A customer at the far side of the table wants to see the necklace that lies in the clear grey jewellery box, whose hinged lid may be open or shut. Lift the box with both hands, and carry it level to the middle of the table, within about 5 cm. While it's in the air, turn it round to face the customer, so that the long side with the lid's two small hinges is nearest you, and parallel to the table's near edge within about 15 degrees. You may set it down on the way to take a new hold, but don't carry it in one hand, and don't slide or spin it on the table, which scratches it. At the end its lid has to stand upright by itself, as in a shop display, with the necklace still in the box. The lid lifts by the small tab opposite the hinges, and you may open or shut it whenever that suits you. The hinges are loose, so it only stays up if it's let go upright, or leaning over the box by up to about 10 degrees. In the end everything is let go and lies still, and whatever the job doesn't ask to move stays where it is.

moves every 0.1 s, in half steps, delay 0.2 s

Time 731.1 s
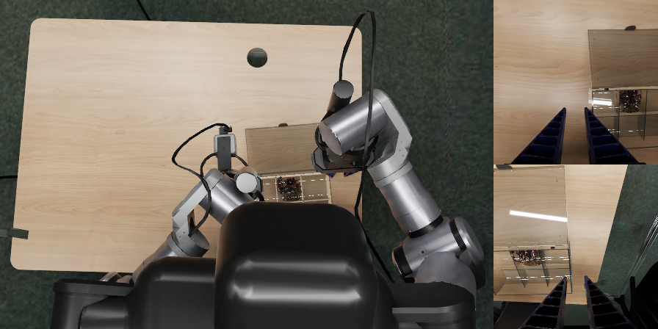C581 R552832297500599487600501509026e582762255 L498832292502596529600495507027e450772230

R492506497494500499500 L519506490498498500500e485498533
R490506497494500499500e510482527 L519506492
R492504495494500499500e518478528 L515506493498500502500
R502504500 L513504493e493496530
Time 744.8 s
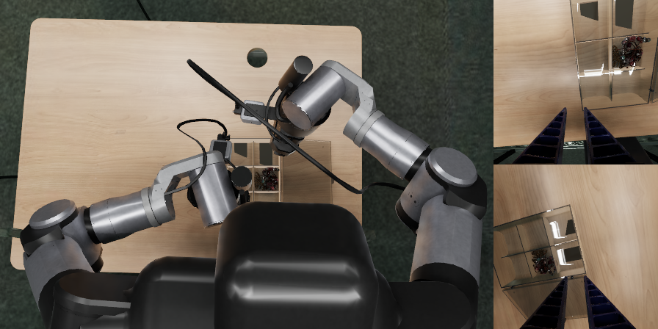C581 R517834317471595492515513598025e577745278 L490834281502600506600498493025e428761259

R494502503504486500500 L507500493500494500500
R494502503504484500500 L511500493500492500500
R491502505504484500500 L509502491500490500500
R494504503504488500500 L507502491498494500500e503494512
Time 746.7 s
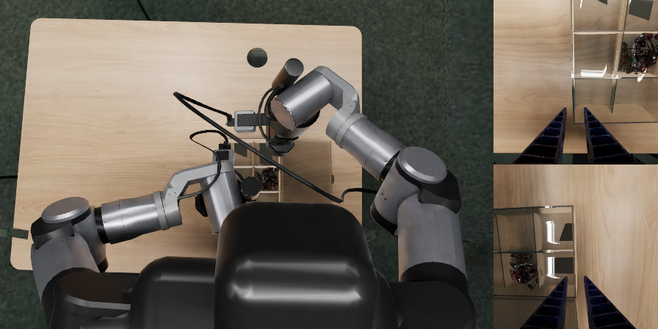C581 R515847319473596492499508600025e566747278 L492846280500600506600499501025e431762259

R502506496498500500475 L498506496500502500475
R502502498500502500488 L500502498500500500489
hold
hold
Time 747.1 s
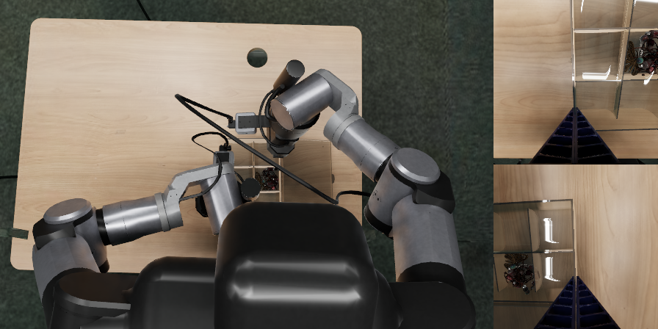C581 R515849319473596492499508600004e565748278 L492848280500600507600499501002e432762259

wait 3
R500500498
R500498498 L500498498
R500490498e511486511 L500490498
R500482500e517482514 L500480498
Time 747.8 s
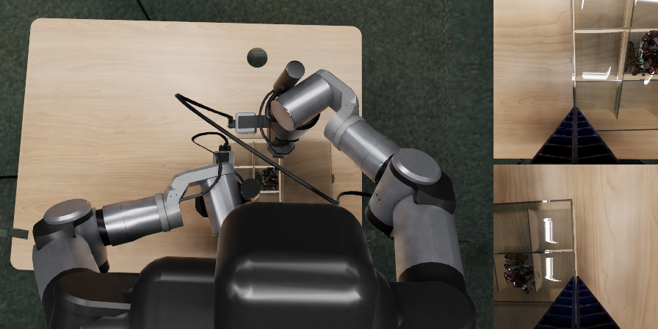C581 R515849319472596492500508600004e566747278 L492848280500600507600500501002e432762259

R499456506 L500458504
R499436506 L500438504
R497456510 L499458506
R497484510 L499486506
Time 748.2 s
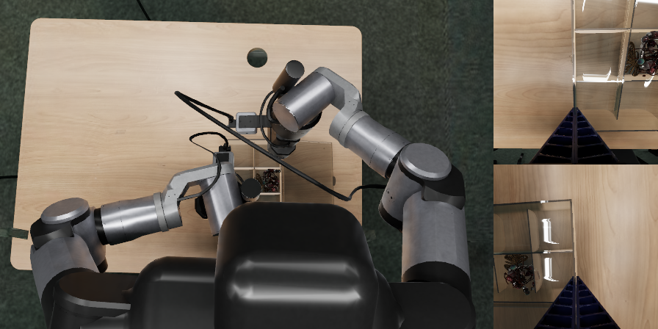C581 R516842318473596491501510600004e570745280 L492840279501600506600499501002e431762259

R497494506 L498498504
R497494506 L498498504
R499496506 L500498504
R499496506 L500498504
R499496506 L500498504
R500496504
hold
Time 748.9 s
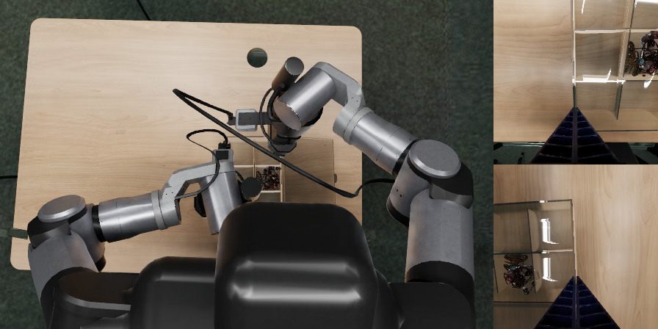C581 R516840319473596491500509600004e572744281 L492839279501600506600499501002e430761260

hold
hold
R498500502500506500497 L489500505500506500499
R500500502500512500497 L483500510500512500499
R500500500500520502497 L474500518500520500499
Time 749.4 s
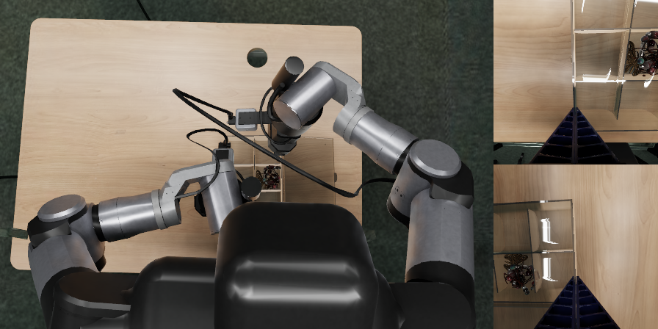C581 R516839319473596492502509600004e573744280 L491839280501600507600499499002e429760261

R500502498500526502497 L466500523498528500499
R498500498500530500497 L461500531500530500499
R498500498500532500497 L459502534500532500499
R496502496500532502497 L461502535500532500499
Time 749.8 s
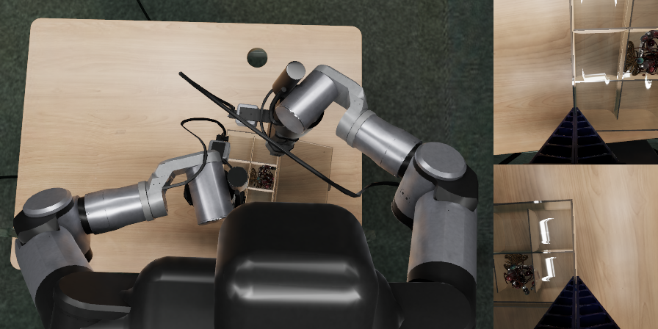C581 R516839319472596497520509598004e575745279 L485838285502600506598499480002e424756263

R497502494500534502497 L461502535500532502499
R495502491500534500497 L460502537500532502499
R493502491502532500497 L462502537500532500499
R491502487500532500497 L464502539500534500499
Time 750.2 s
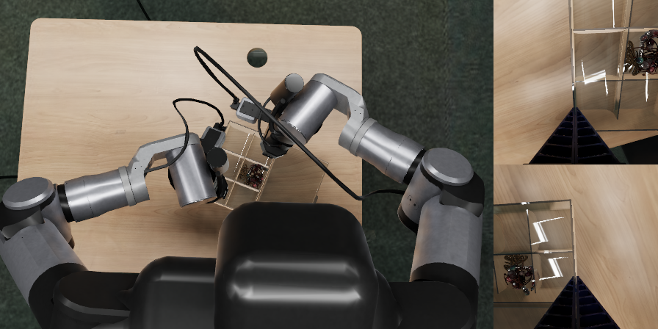C581 R515839318472596505545509589004e577746277 L477838293504600506590499456002e419750267

R491502485500532502497 L464502539500534502499
R489500487500532502497 L466502539500532502499
R487502485500532500497 L468502539500532500499
R483502484500534500497e490526477 L468502541500532502499
